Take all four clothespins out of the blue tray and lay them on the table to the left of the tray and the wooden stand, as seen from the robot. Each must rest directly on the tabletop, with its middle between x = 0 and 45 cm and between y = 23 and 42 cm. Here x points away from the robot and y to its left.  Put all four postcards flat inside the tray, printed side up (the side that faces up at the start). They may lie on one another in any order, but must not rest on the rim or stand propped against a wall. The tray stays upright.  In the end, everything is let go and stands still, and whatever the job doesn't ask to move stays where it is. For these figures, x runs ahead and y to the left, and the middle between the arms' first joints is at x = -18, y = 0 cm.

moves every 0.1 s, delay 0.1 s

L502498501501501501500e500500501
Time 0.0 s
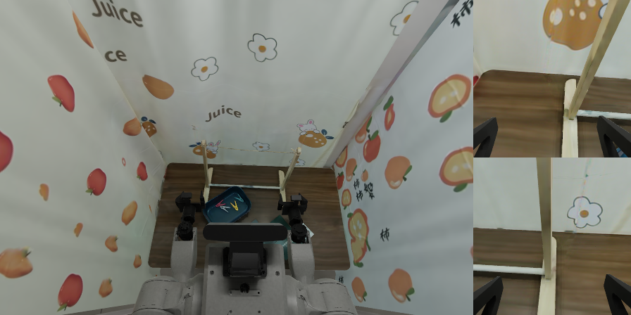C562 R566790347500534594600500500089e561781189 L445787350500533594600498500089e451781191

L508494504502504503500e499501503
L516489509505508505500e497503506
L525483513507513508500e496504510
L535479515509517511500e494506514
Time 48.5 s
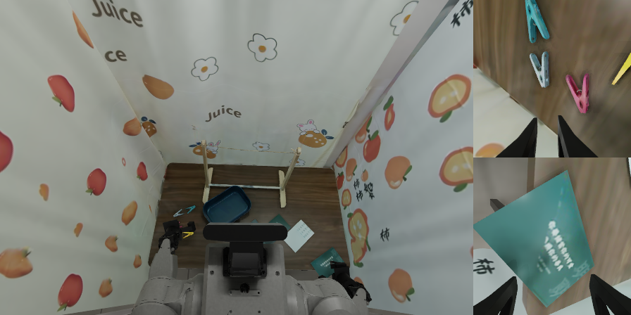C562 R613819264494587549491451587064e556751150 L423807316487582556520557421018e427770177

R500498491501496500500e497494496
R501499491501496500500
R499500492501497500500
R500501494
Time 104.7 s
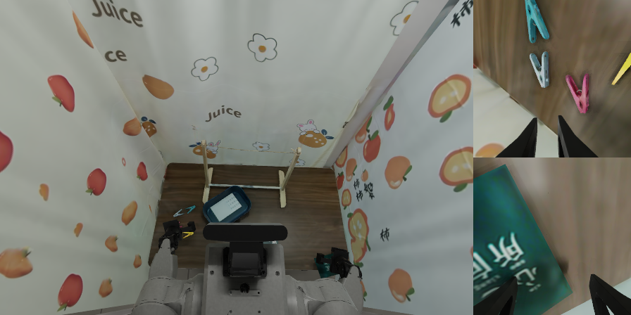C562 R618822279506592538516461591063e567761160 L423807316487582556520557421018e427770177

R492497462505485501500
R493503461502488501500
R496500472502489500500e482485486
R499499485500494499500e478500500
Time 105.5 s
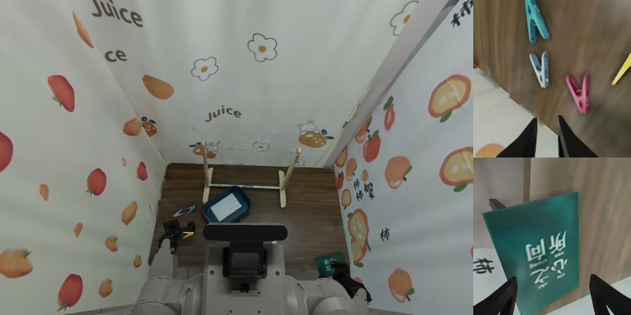C562 R613819265494587549493450586063e557751151 L423807316487582556520557421018e427770177

R500500490500496500500e497495496
R499500493501497500500
R498500493502496500500
R499501491501496500500
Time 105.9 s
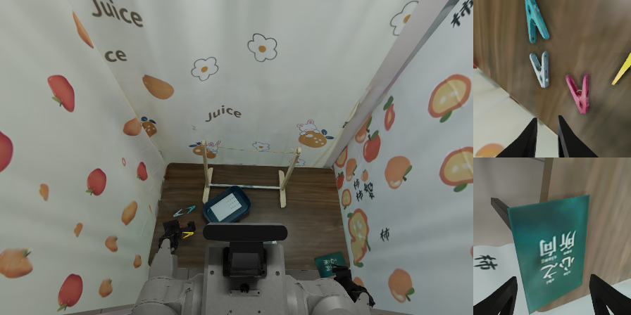C562 R613818261491586550486450585063e556749149 L423807316487582556520557421018e427770177

R500502493
R500502497
hold
hold
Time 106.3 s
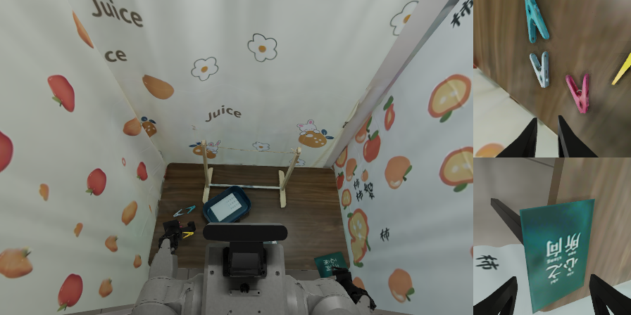C562 R613818259490586550484449585063e553749149 L423807316487582556520557421018e427770177

R498512500
R496523500
R494531500e509501500
R495530503e513500499
R499518503507500501500
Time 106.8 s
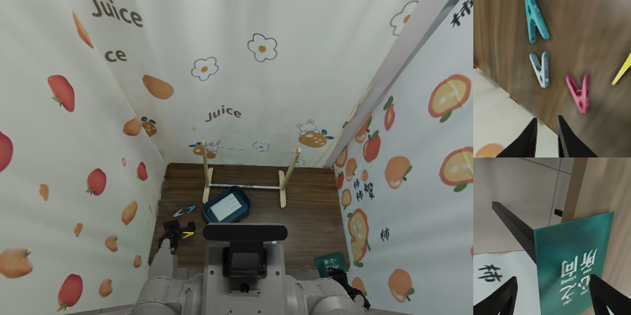C562 R610826259489586550484449584063e553749149 L423807316487582556520557421018e427770177

R505508500513501502500
R502506497516501503500
R499509496515501504500
R499506497516501504500
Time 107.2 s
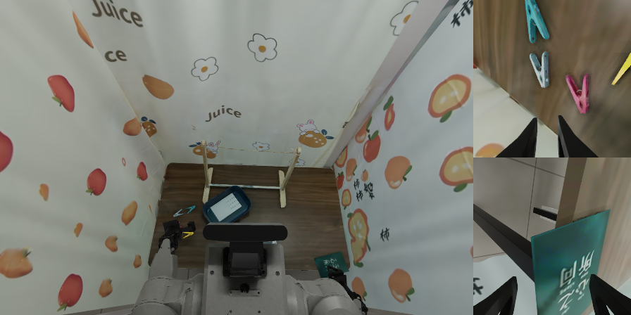C562 R611829261488574567486432572063e553749149 L423807316487582556520557421018e427770177

R500502498516500504500
R500499499516500504500
R501499498516500504500
R501497500515500503500
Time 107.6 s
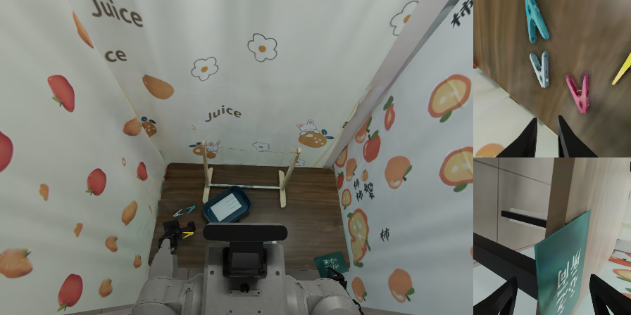C562 R611828262484554583490416553063e552749149 L423807316487582556520557421018e427770177

R500497501513500503500
R500492505507500501500
R500488508
R500481507
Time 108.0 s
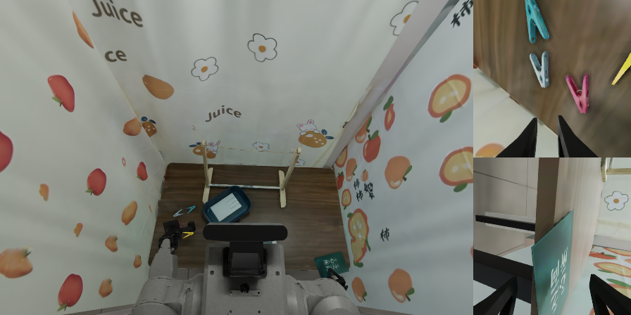C562 R610827261482541590494409540063e553749149 L423807316487582556520557421018e427770177

R500475505
R500486500
R498496500
hold
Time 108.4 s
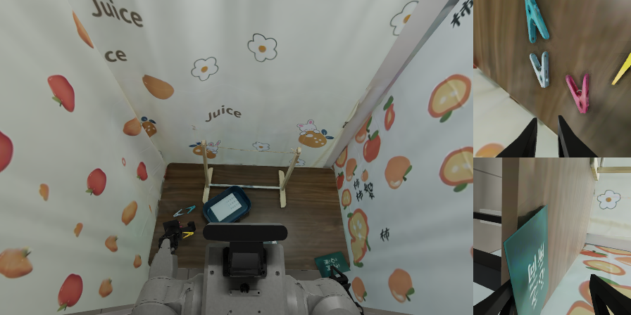C562 R611819264483540590492409540063e549749149 L423807316487582556520557421018e427770177

hold
hold
R500500500500500500460
R500500500500500500460
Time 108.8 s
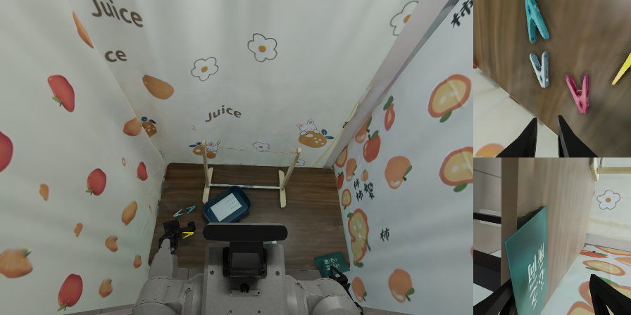C562 R610819264482540590492408540057e549749149 L423807316487582556520557421018e427770177

R500501500500500500460
R500501500500500500470
R500500501500500500486
hold
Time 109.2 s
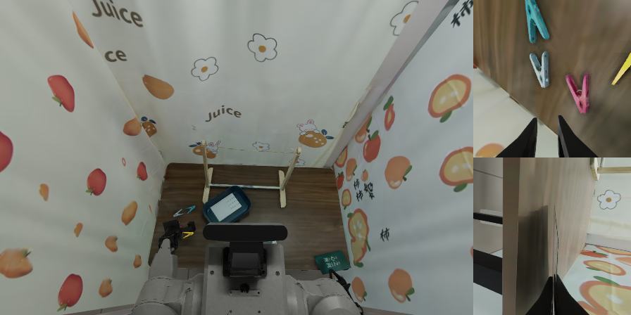C562 R611819263483540590492409540002e549749149 L423807316487582556520557421018e427770177

hold
hold
R499488505
R498476510499500500499
R491466521495499499499
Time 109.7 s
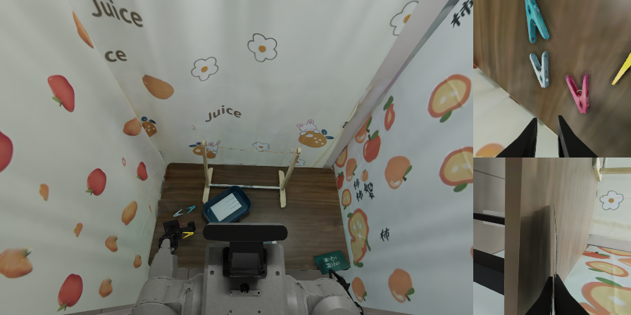C562 R610820263482542589492409541002e549749149 L423807316487582556520557421018e427770177

R484465528492498497499
R477465535490498497499
R475464539489498497499e518500498
R474464541488497497499e535500496
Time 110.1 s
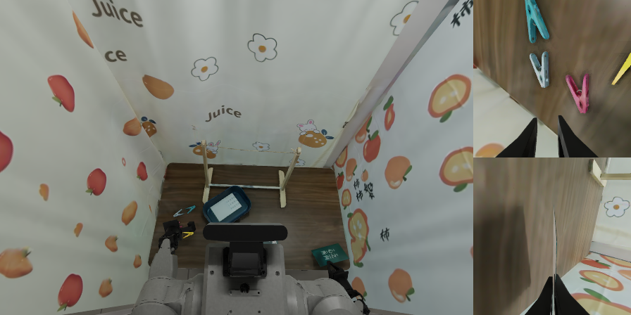C562 R604807273482555581490417554002e546749150 L423807316487582556520557421018e427770177

R475462540487496495499
R488474524492497496499
R494487514e512505504
R500499503
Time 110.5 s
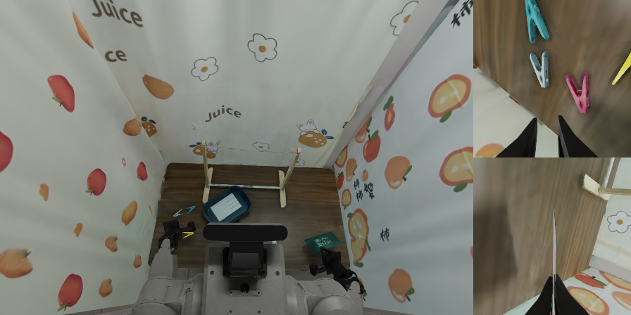C562 R596795285481566573484425564002e556751150 L423807316487582556520557421018e427770177

R503503498
R502501499
hold
hold
hold
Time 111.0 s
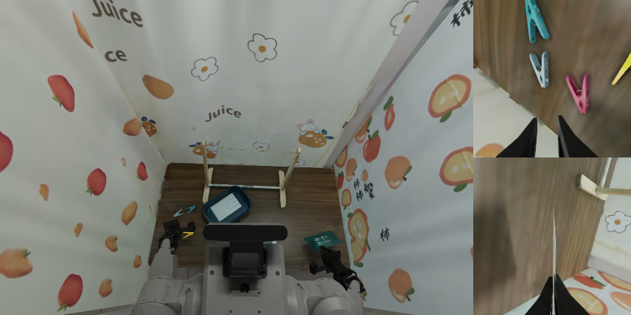C562 R596795286481566573484425564002e557752151 L423807316487582556520557421018e427770177

hold
Re500500500
R498501502e500501501
R496502506e501503503
R493502510501500501499e501506505
R491502513e502509507
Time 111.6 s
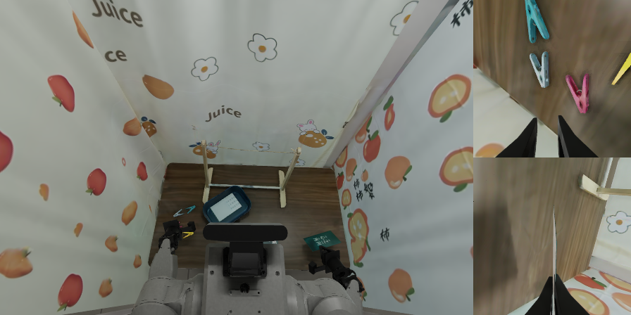C562 R595796286481567572485425565002e557752151 L423807316487582556520557421018e427770177

R490502517502500502499e502512510
R487502521502500503499e503514512
R485502524502500503499e504515514
R482501526502500503499e504516515
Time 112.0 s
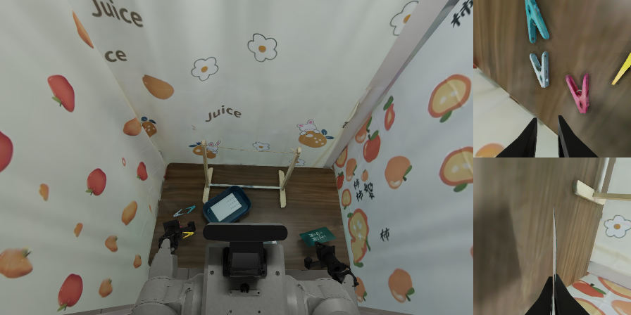C562 R592797291480565573487424564002e557755153 L423807316487582556520557421018e427770177

R480500528502500503499e504517517
R478500529502499503499e505518518
R476499531503499503499e505519520
R475498533503499504499e506520522
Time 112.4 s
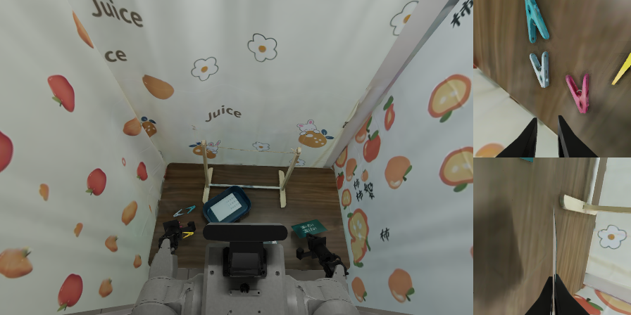C562 R582799302476563574491423563002e559761160 L423807316487582556520557421018e427770177

R472498534502499504499e506520524
R470497535501498504499e507521526
R467494535502498504499e507521527
R466492535502498503499e507520528
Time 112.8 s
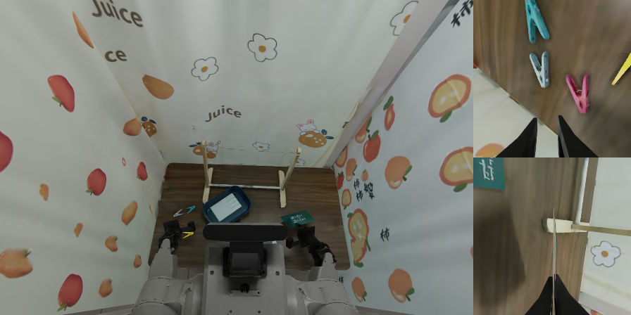C562 R571799314471561574494422562002e562768168 L423807316487582556520557421018e427770177

R464492533501497503499e507519529
R463491533501497503499e507519531
R462490533502497503499e508519532
R460489531501496502499e508518533
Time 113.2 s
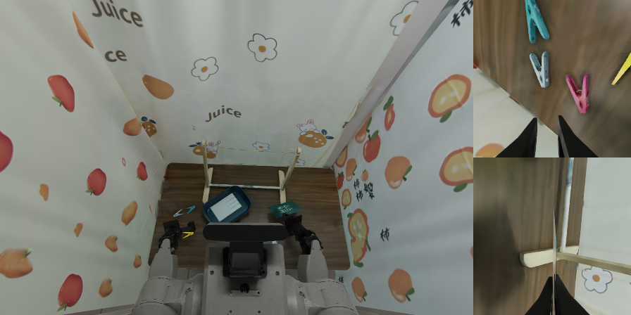C562 R558797324466559573496421561002e564775177 L423807316487582556520557421018e427770177

R459489529500496501499e508517535
R459486528501496501499e509516536
R458485526501496501499e509515536
R459487523500496501499e509514536
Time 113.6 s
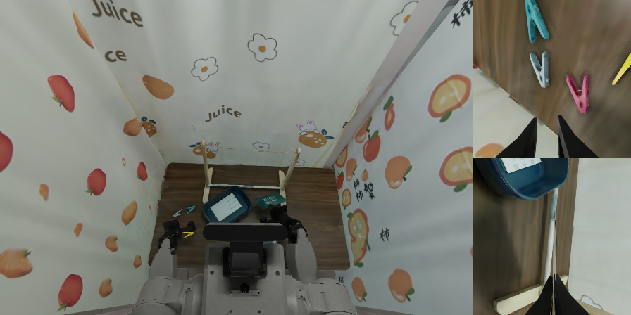C562 R540794334460558571495421562002e567781189 L423807316487582556520557421018e427770177

R459487521500495500499e509513537
R460486518500495499499e509511538
R461486515500496499499e510510538
R461487513500496498499e510508538
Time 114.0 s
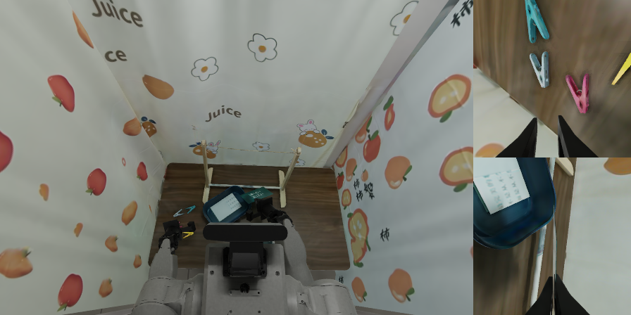C562 R521790341455560567492423563002e571786204 L423807316487582556520557421018e427770177

R463490510499495497499e510507538
R465490509499495497499e510506539
R468490507500496497499e510504538
R470492505500496496499e510503537
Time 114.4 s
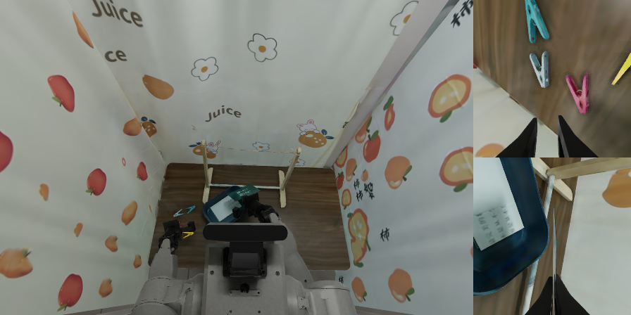C562 R505787343452563562485425565002e575788217 L423807316487582556520557421018e427770177

R472495502499496495499e510502536
R474495502499496495499e510500537
R477495502500497495499e510499536
R480497501500497495499e510498534
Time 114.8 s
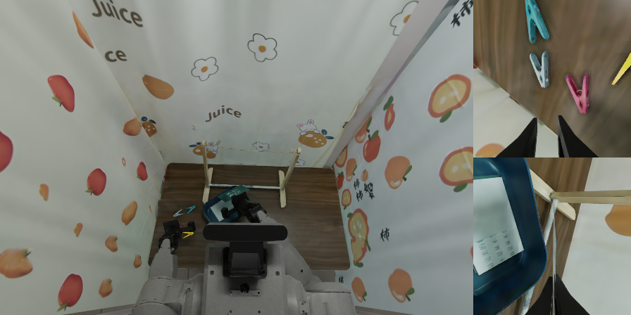C562 R495787342452567557478428566002e578789228 L423807316487582556520557421018e427770177

R482500499499497494499e510497532
R485501498499497494499e510496531
R487501499500498494499e510495530
R490502499500499494499e510495528
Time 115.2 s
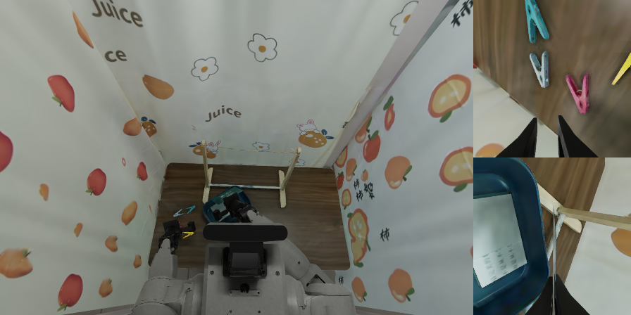C562 R486788340456572553469432567002e582787241 L423807316487582556520557421018e427770177

R492504498500499494499e510494527
R494503499501499494499e509494525
R496503499501499494499e509494524
R497504499500499495499e508494522
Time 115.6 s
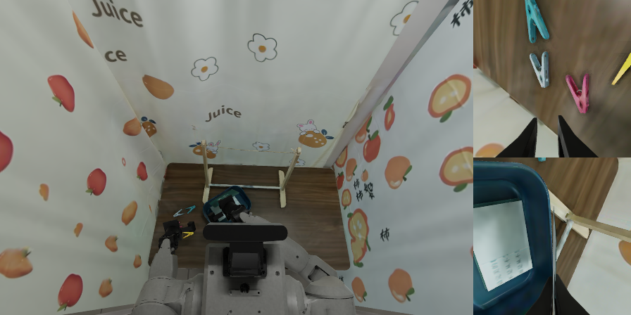C562 R482790337461577551463436567002e586786250 L423807316487582556520557421018e427770177

R498504500500499495499e507494521
R500505500500500495499e507494519
R500504500500500496499e506494517
R501503501501500496499e506495515
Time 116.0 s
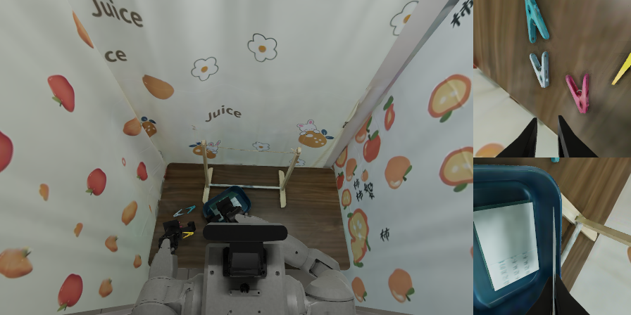C562 R481793335465580549458440568002e588783257 L423807316487582556520557421018e427770177

R501502502501500497499e505495513
R501502501501500497499e504496511
R501501501e503496509
R501501502500500498499e502497507
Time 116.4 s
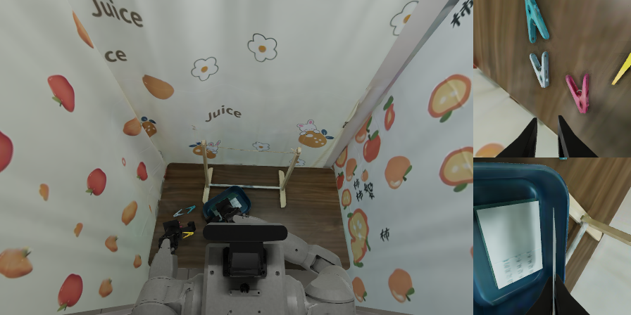C562 R481795334468581549456441568002e590782261 L423807316487582556520557421018e427770177

R501500503e501498505
R500499503e500499503
R499498502
R499498501
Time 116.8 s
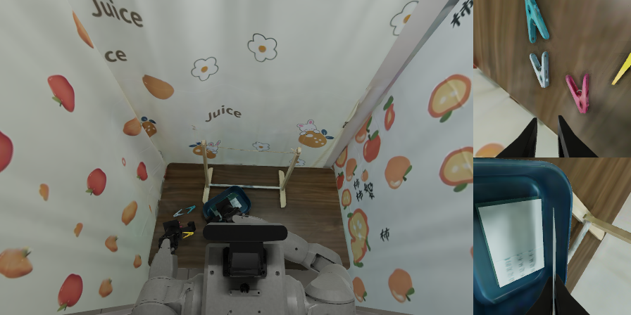C562 R481795334470582549455443568002e591781262 L423807316487582556520557421018e427770177

R499498501
R499498501
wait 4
R500511501
R500520502
R500525502
R500521498
R499516497
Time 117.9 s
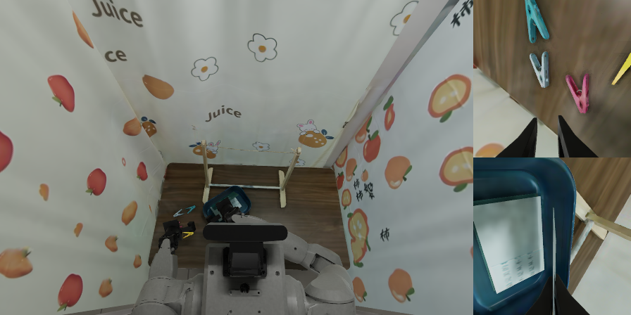C562 R481801337471581550456442568002e591782261 L423807316487582556520557421018e427770177

R498513499
R498512499
R499512499
R498510498
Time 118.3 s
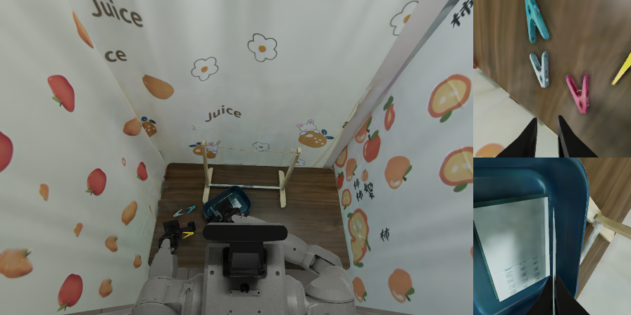C562 R481805337471581550456442568002e591782260 L423807316487582556520557421018e427770177

R497509499
R497509499
R497508499
R498505498
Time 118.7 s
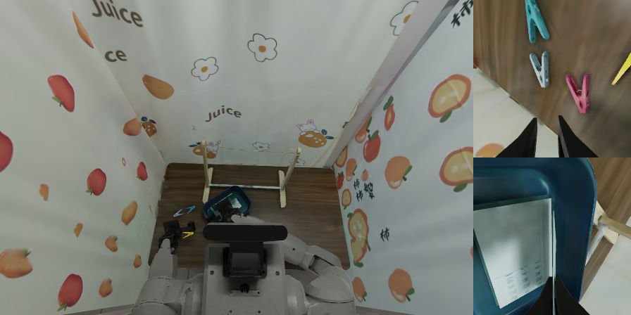C562 R481808338471581550456442568002e590782259 L423807316487582556520557421018e427770177

R498503497
R498501497
R498501497
R498502497
R498501498
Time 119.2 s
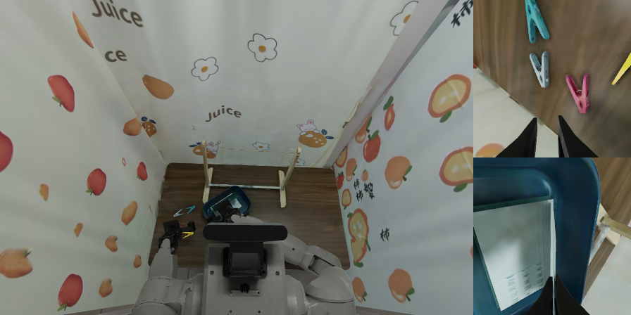C562 R481809338471582550455442568002e590782259 L423807316487582556520557421018e427770177

hold
hold
hold
hold
R500509501491497498540
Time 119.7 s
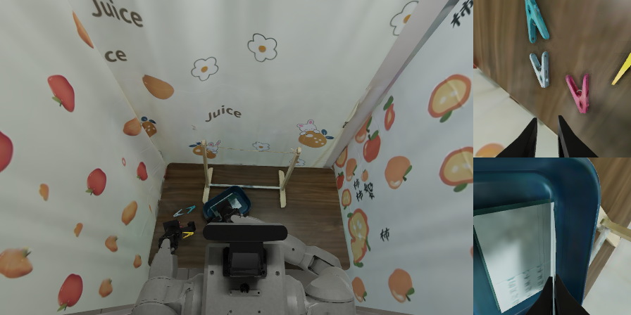C562 R480809337470582550455442568002e589783259 L423807316487582556520557421018e427770177

R500517501482495497540
R504517501479496496536
R506508503481497497516
R508505495486497497506
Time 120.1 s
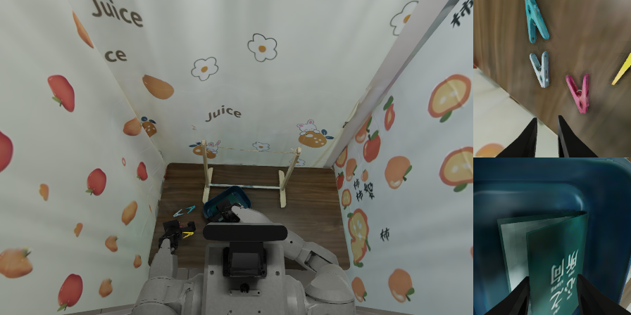C562 R481816335471591529450460577041e587782262 L423807316487582556520557421018e427770177

R508502491492498498500
R509492489497500499500
R509483489
R508466493
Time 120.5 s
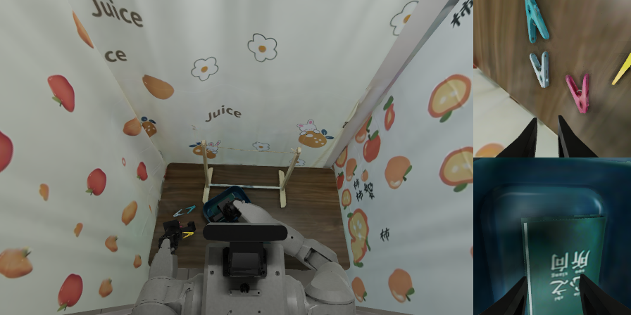C562 R483815331472595514446472580046e587781265 L423807316487582556520557421018e427770177

R506454497
R503466502e509491519
R501483507e507492515
R504498506
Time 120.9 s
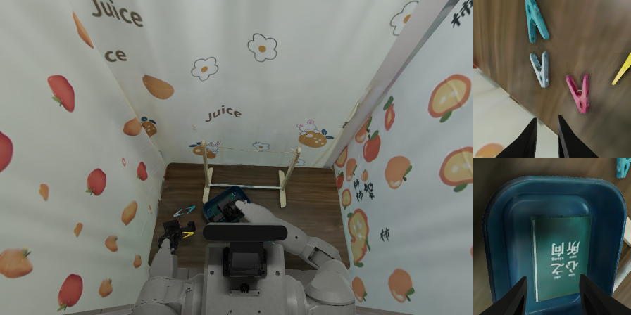C562 R484802329472595515446472579046e590780268 L423807316487582556520557421018e427770177

R505502502
R503501500
hold
hold
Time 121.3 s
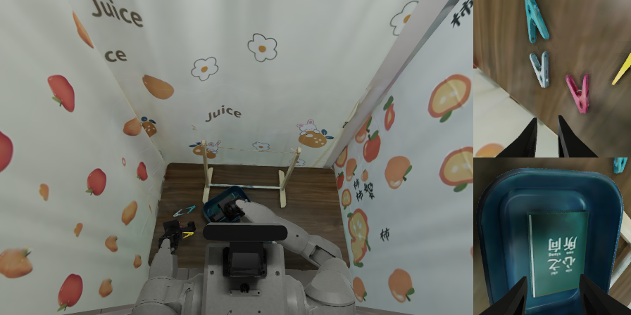C562 R485802330472595515447471580046e591779270 L423807316487582556520557421018e427770177

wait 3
Re499500500
Re499501498
R499500500500501501500e498502495
R499499499500502502500e496504492
R500500498500503502500e496506488
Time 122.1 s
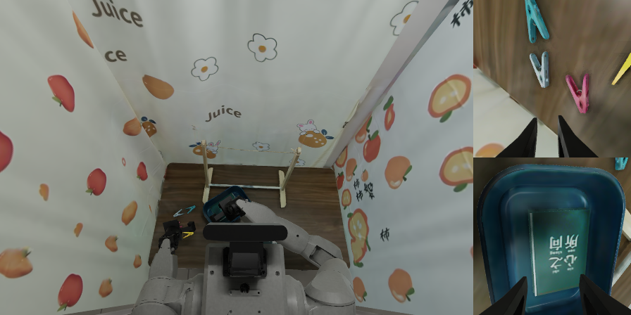C562 R486802330472595515448472580046e591779269 L423807316487582556520557421018e427770177

R499500497500503502500e494507485
R499499496500504502500e492508482
R500499496500505503500e492509480
R501500495500506503500e492509477
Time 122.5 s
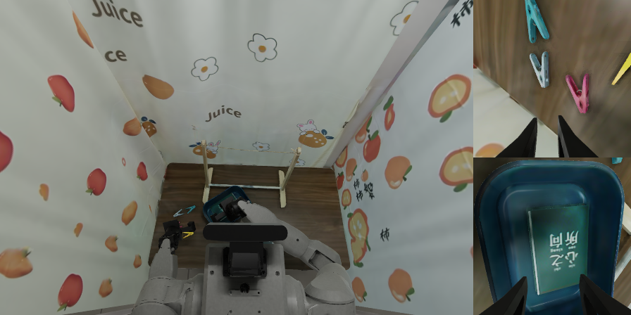C562 R487802330472594517451470582046e589781265 L423807316487582556520557421018e427770177

R503502494500506502500e492509475
R504502495500507502500e491509473
R505502494500507503500e490509471
R507503494499508503500e490509468
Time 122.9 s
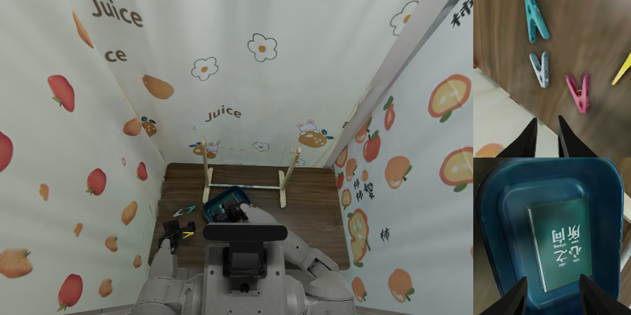C562 R489802329471593521461468586046e586785255 L423807316487582556520557421018e427770177

R510504493499509502500e489508467
R511505493499509502500e489507466
R513505492499509502500e489506464
R516507491499510501500e489505463
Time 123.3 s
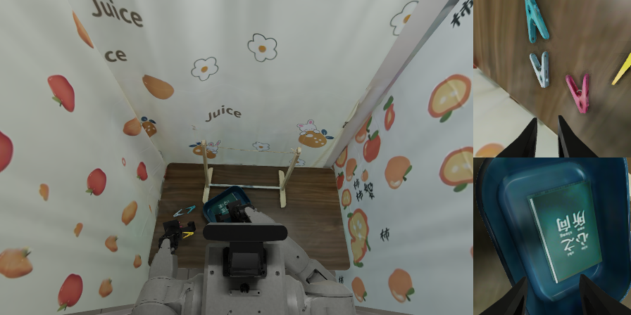C562 R494804328471593524472468590046e583787243 L423807316487582556520557421018e427770177

R518508490499510500500e489504463
R520509489498511500500e489502462
R523510489498511499500e488501462
R524511488498511499500e489500462
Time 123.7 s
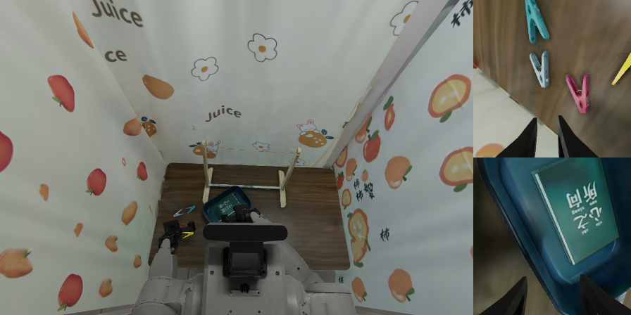C562 R503807326476593528485468594046e579788229 L423807316487582556520557421018e427770177

R524511485498511499500e489498462
R526512484497511498500e490497463
R528512484497511497500e489496464
R528512484498510497500e489495465
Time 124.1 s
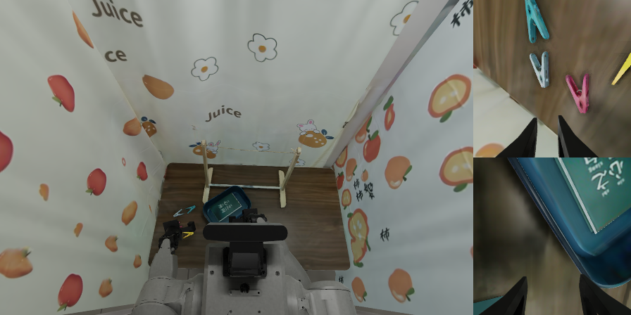C562 R514811321483594529499471596046e575788216 L423807316487582556520557421018e427770177

R528511482498510497500e490494466
R528511481497509497500e491493467
R527510481497509497500e491493470
R526509482497509496500e492492472
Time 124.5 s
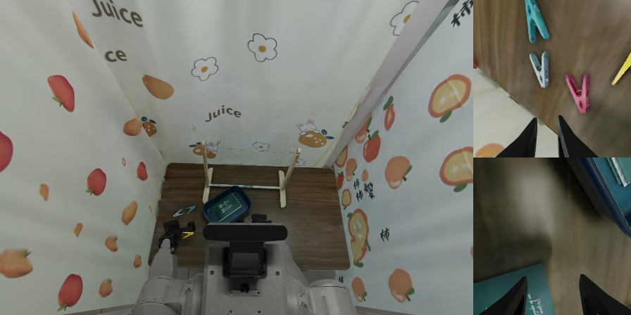C562 R524815316491596528509473596046e572786205 L423807316487582556520557421018e427770177

R524509481497508496500e492492474
R523508482498507497500e493492476
R522507483498506497500e494492478
R519506485498506497500e494493481
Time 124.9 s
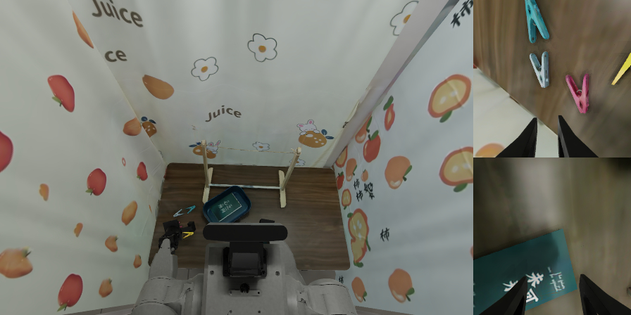C562 R535818309500597525518476595046e570783195 L423807316487582556520557421018e427770177

R515505487498505497500e494494485
R512503490499504498500e495495488
R510502492499503499500e497496491
R506501495e498497494
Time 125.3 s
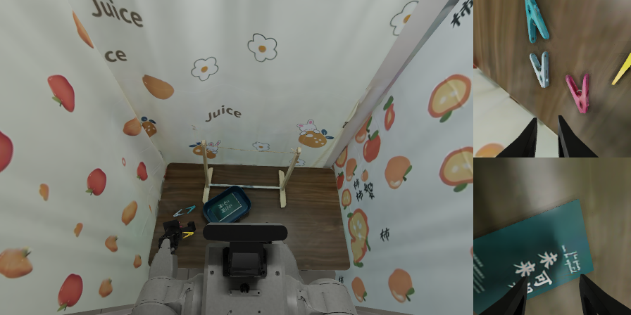C562 R541820305504597523523477595046e568781190 L423807316487582556520557421018e427770177

R503500498e498499497
hold
hold
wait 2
R500508501500500499519
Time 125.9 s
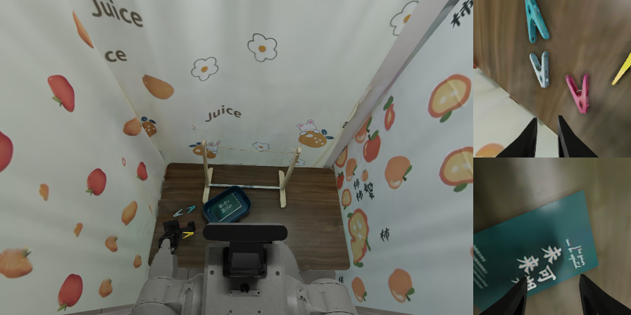C562 R542820304505597522524477594046e568780188 L423807316487582556520557421018e427770177

R500515502500500499519
R499516501500500500512
R499514500
R499510499
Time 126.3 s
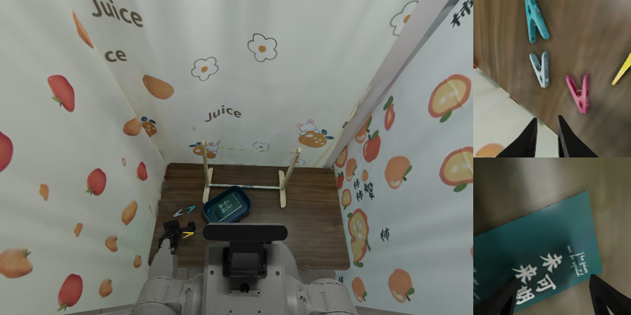C562 R542824305506597523524476594063e567780188 L423807316487582556520557421018e427770177

R500509499
R509507495500498500500
R518504490500497500500
R530504484501495499500
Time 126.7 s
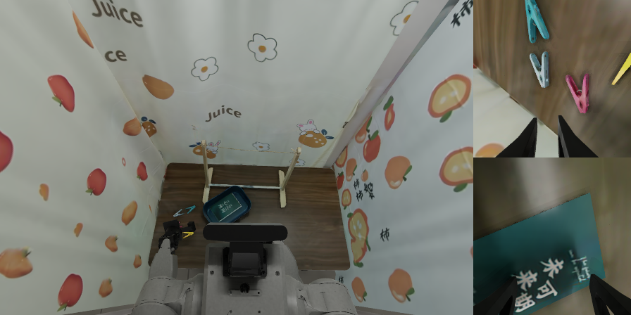C562 R542826305504597524525475594063e567780188 L423807316487582556520557421018e427770177

R536504480501494498500
R537504477500493498500
R523505483499495499500
R523505484500495499500
